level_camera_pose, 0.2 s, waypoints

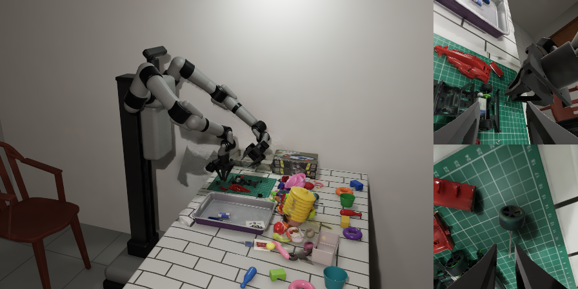R 33 807 1720, 0 100 1, -74 0 67, 17. L 146 735 1759, -63 31 -71, -68 -66 31, 44. Camera 834, 0 34 94, 100 0 0
R508702680500600501426500567017 L537684690437531429432434531044

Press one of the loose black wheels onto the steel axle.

R508700680500600501426500567027 L537684690437531429432434531045
